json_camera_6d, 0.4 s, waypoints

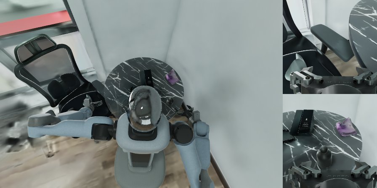R 329 106 1227, -23 -42 88, 96 -22 15, 103. L -431 64 1404, 0 -28 96, 100 -3 -1, 103. Camera 1282, 1 -47 -88
{"right": {"position": [0.329, 0.106, 1.227], "rotation": [-0.130, -0.880, -0.458, 0.964, -0.220, 0.149], "gripper": 0.103}, "left": {"position": [-0.431, 0.064, 1.404], "rotation": [-0.028, -0.958, -0.285, 1.000, -0.028, -0.006], "gripper": 0.103}}

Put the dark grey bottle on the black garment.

{"right": {"position": [0.329, 0.106, 1.227], "rotation": [-0.130, -0.880, -0.458, 0.964, -0.220, 0.149], "gripper": 0.103}, "left": {"position": [-0.286, 0.028, 1.369], "rotation": [0.198, -0.926, -0.322, 0.952, 0.260, -0.162], "gripper": 0.103}}
